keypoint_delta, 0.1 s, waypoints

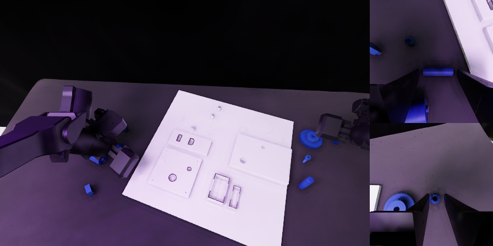R 441 497 311, 20 82 53, 94 0 -34, 25. L -177 517 277, 29 89 35, 78 -1 -62, 61. Camera 540, 0 82 58, 100 0 0

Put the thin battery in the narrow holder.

R501499500502500499494500504 L500501501486501510514500488
